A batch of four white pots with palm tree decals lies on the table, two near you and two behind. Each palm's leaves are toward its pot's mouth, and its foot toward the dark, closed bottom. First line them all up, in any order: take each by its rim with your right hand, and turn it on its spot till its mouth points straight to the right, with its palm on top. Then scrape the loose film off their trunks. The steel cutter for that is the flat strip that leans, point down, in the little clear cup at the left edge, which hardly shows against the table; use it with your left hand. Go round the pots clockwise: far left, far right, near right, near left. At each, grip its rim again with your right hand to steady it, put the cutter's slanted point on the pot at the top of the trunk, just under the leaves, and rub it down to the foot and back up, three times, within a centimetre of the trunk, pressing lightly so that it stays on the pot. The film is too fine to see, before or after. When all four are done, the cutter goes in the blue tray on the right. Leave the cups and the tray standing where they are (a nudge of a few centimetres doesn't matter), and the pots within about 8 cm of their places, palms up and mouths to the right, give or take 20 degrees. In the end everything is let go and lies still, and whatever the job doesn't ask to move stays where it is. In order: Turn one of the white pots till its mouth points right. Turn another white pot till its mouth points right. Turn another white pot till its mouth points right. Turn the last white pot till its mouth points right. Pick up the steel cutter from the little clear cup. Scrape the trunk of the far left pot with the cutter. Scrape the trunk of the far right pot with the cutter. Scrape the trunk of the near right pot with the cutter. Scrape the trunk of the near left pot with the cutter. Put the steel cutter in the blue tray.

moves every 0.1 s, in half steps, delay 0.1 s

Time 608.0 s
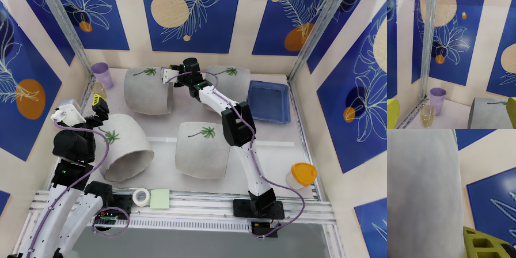C559 R472687444434530569518417553016 L410639363478484596597483519093

R496502502506494500540
R496502502506496502540
R496494500504496502517
R496490498504496504510
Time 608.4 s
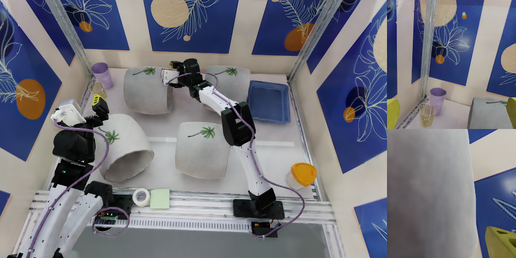C559 R472688445434530569516416552063 L410639363478484596597483519093

R496490498
R496492498
hold
hold
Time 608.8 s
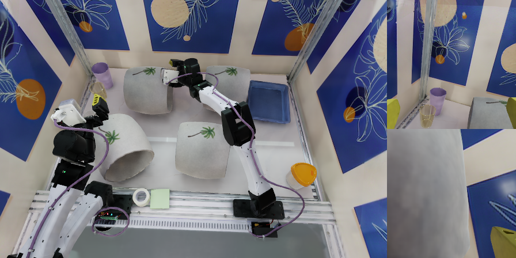C559 R471687445433528569517415551064 L410639363478484596597483519093

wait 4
R510500495
R517496489
R537490476 L500504504496502504500
R552466467 L502506508492502506500
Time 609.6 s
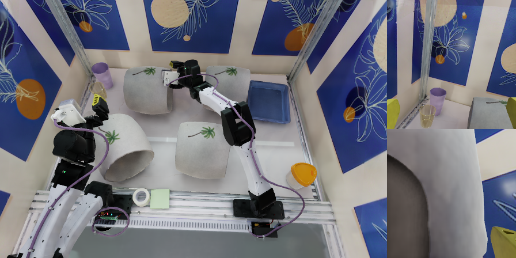C559 R472690444432529568517416552064 L410639363478484596597483519093

R555450455500504500500 L505518520481508517500
R549428449502508502500 L510528533469514526500
R533406440502512504500 L510532539462518534500
R524396432502518504500 L518530541460524536500
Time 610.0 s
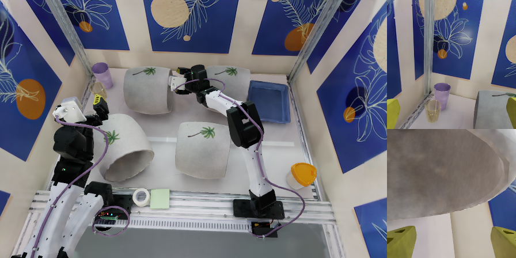C559 R482691435435536567516420558064 L408644368480496598598496519093

R518400427498524504500 L520532537460528536494
R511420415492530502500 L520532535460530536494
R505442406486532503500 L514534533460530536492
R508460403480536501500 L514534531460532534494
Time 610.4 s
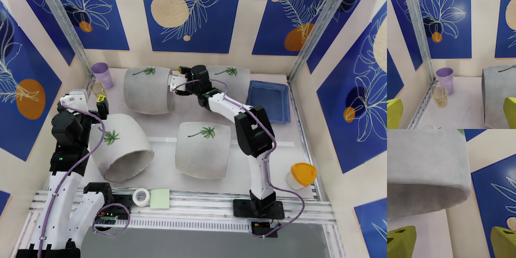C559 R481682422441536572523422558064 L408650374489514598598515509084

R511468407480538499500 L510534529460532534492
R513470409480540499500 L508532528462532534495
R518472435486532499500 L511520517473526526500
R520476435486532499500 L507520516475526525494
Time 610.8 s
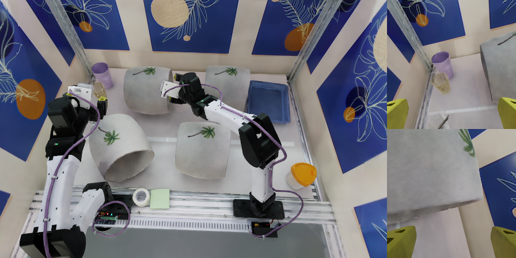C559 R477679410448542575529426561064 L407655380496531595596528495078

R518478429486534501500 L501524516473526526494
R522480439488532499500 L497510514479522521500
R514476425490530501500 L495514516477524521495
R513472419490532501500 L497520516473526524495
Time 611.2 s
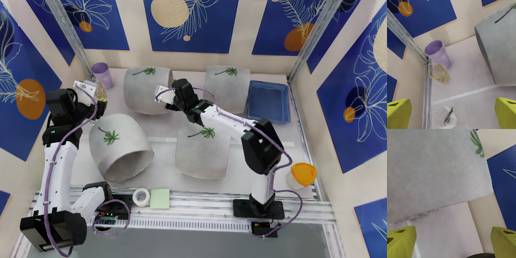C559 R475679400456547577536431562064 L406660383500545589591538481069

R520474433490530501500 L497516514479522519500
R518474425490532501500 L493522514477524521495
R522476423490534501500 L491526513473526524495
R526472436494532500500 L491518513477522519500
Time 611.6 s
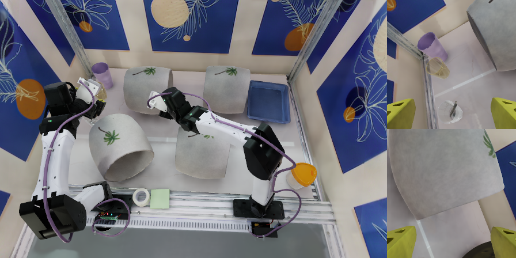C559 R472681389464552577541435564064 L403665386503556583584544468063

R522464427496532502500 L489522515475524519494
R524460425496534504500 L487528511473526522494
R526456436498532504500 L487522511477522517500
R522452429500530504500 L487528511473524518495
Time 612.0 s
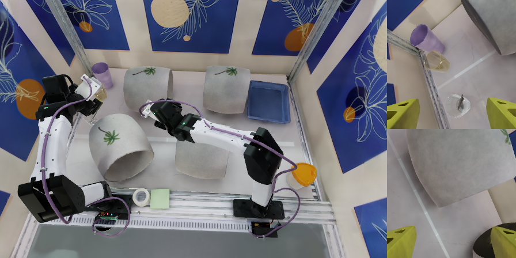C559 R470683378470556577546438563064 L401668389503565576576548456057

R526450426500534506500 L484530509471526520495
R528452438502530504500 L486524509475524517500
R528456430502530504500 L480532507473524518495
R532464428502532504500 L478536505469526520495
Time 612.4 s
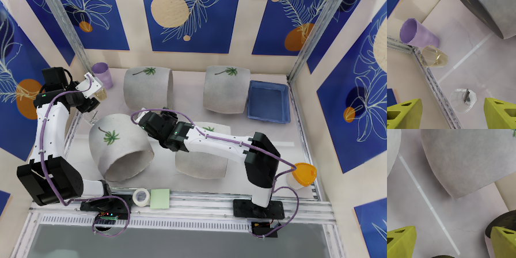C559 R468682367475558578553441561064 L398672392505574568567548443051

R535466440502530502500 L478530505473520516500
R530472432502530502500 L472536504469522518500
R532480430502532500500 L468542500465524522500
R533484446504528498500 L470534500469518518500
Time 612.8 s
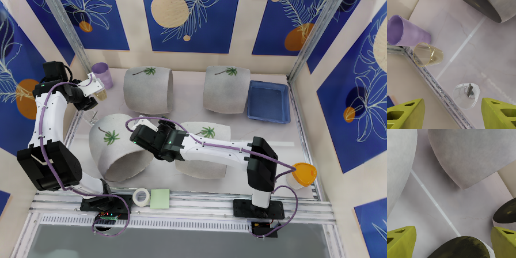C559 R467679354479559578563447557064 L394677396505582557554546429048

R529498440504526494500 L468542498465520520500
R529506440506530492500 L464544496461524522500
R520508435506532494500 L456548501457528527500
R514508431508532496500 L452558497453528527500
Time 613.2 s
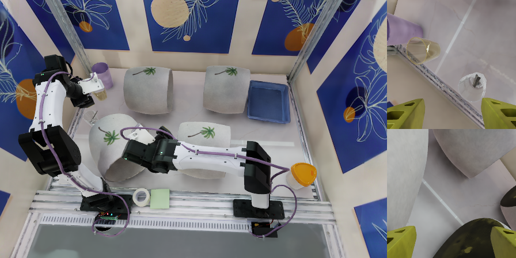C559 R464682343485561578570451552064 L389682400501589545540541418048

R515512441510532495500 L453560491449528527500
R513510455512532495500 L455560489449530527500
R525500477514526493500 L469544480459522520500
R523500489514522491500 L475546475457520515500
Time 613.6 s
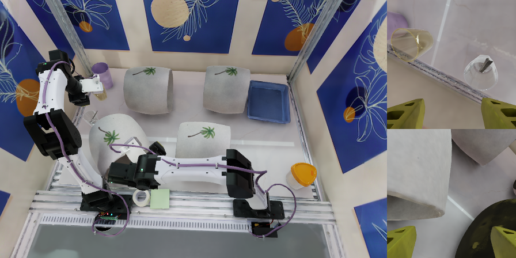C559 R459688334491562578577455545064 L383689403494595530525531408048

R524498497516520491500 L480544473457518513500
R514498499516518491500 L481546481457518511500
R516500503517512489500 L489550475458514506500
R521494509517508487500 L494546466460510502500
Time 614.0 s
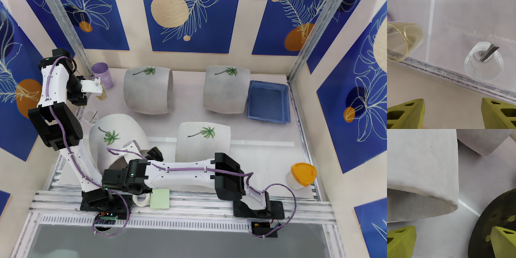C559 R457692334495563578582458539064 L379694404491598519517520404048

R525488515517506485500 L500538464464508500500
R523486517515504485500 L502534466468506498500
R521488519515504485500 L504534468468506498500
R519486519515504487500 L504534470468506498500
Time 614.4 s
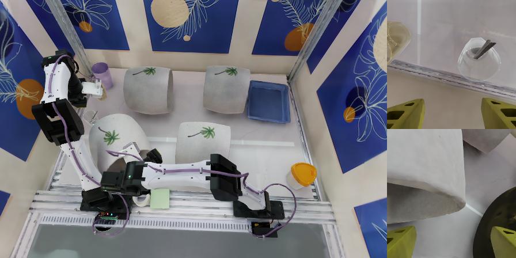C559 R457693334496562578582457538064 L378697404491599512516514402048

R517486521515504487500 L504534470468506498500
R517484521515504489500 L506528468472504498500
R517480519515504489500 L508522465474504498500
R517478517515502489500 L508516467478504497500
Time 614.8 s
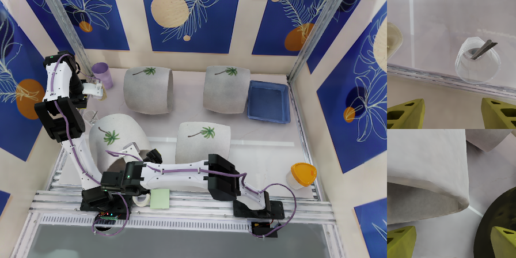C559 R457695334497562578582456538064 L377699403491599507515508401048

R517476515515502489500 L508516469480504497500
R519476515515502489500 L508516471480504497500
R519476515515502489500 L508518471480504497500
R519480515513502489500 L508516473482502499500
